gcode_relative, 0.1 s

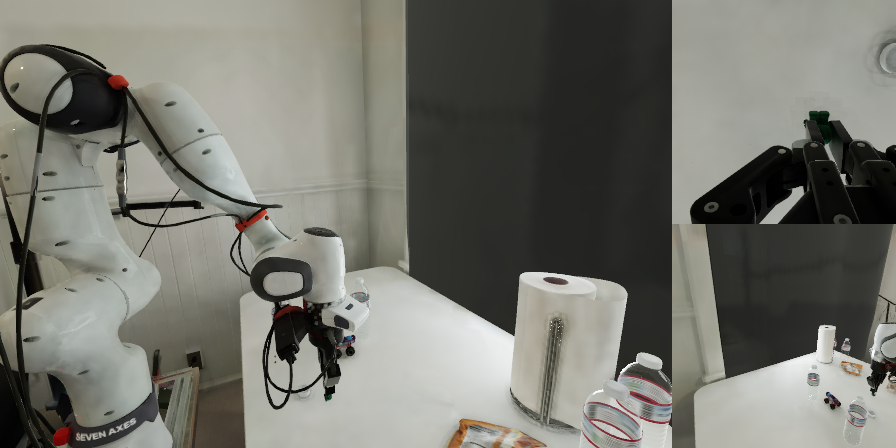R 385 -75 78, -2 1 -100, 15 99 1, 14. Camera 228 -561 533, 37 91 -19, 92 -38 -5

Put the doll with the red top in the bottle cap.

G91 G1 X-3.9 Y10.0 Z0.4 A0.0 B0.0 C0.0 S0.0
